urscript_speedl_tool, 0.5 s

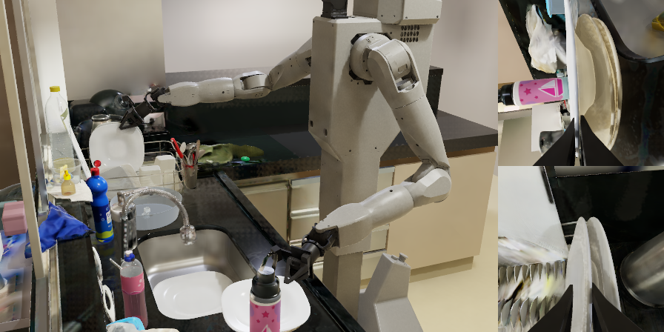R -548 621 2199, -79 56 -25, -28 4 96, 17. L 107 810 1278, -55 23 -80, 13 97 19, 4. Base. Camera 1025, 0 34 94, 100 0 0

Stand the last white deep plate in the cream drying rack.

speedl(in_tool([0.040, -0.005, -0.099, 0.01, 0.06, 0.03]), a=5) # right
rq_move(199) # right
speedl(in_tool([0.005, -0.013, -0.015, -0.07, 0.00, -0.02]), a=5) # left
rq_move(254) # left
set_base([0.000, 0.000, 0.000])
